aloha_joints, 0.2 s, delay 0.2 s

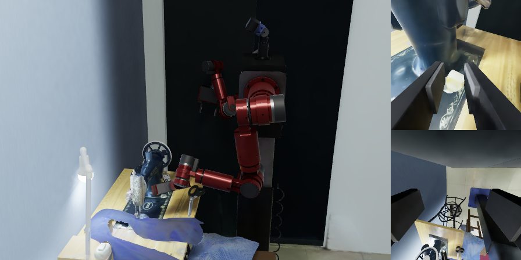R joints 143 -123 102 117 -60 -140 -132, 287 -430 214, 22 -1 -97, -97 -4 -22, 78. L joints -81 -98 99 -106 -41 66 60, 407 206 45, 40 -76 -51, -87 -49 5, 23. Camera 42 1831 932, 13 -93 -34, -99 -14 0
[-1.412, -1.715, 1.728, -1.854, -0.723, 1.160, 1.047, 0.30, 2.495, -2.143, 1.777, 2.041, -1.039, -2.452, -2.308, 1.00]

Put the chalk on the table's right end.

[-1.280, -1.707, 2.067, -1.949, -0.430, 0.972, 0.783, 0.26, 2.495, -2.143, 1.777, 2.041, -1.039, -2.452, -2.308, 1.00]
